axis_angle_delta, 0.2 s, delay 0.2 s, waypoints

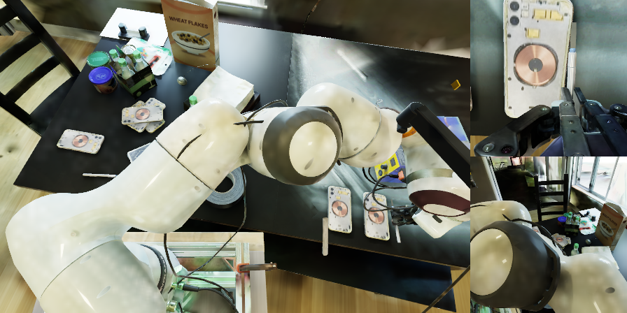R 147 -715 50, 0 1 -100, -11 -99 -1, 8. Camera -10 -188 809, 44 -3 -90, 0 -100 4

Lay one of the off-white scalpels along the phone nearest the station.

position: 1.8 -2.0 -3.1; rotation: -0.09 -0.05 -0.99 4.1; gripper: 0.0
